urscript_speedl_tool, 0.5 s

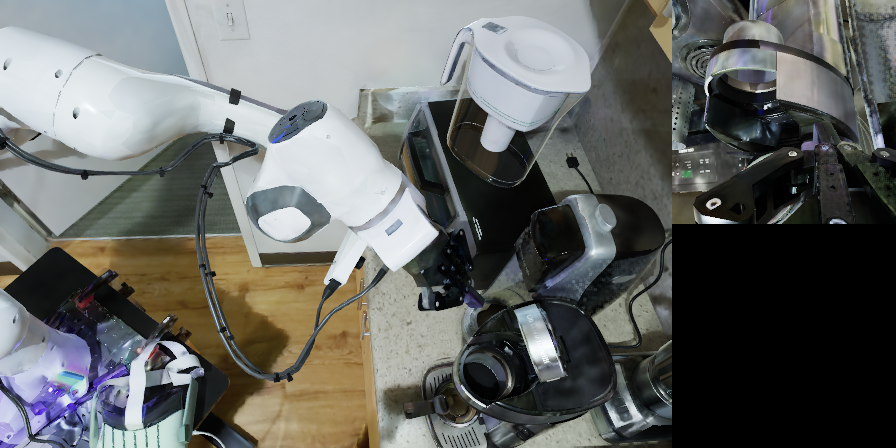R 186 588 252, 67 69 -29, 40 0 92, 0. Camera 937, 0 84 54, 100 0 0

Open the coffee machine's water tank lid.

speedl(in_tool([0.000, 0.020, -0.009, 0.01, 0.05, 0.00]), a=5)
rq_move(255)
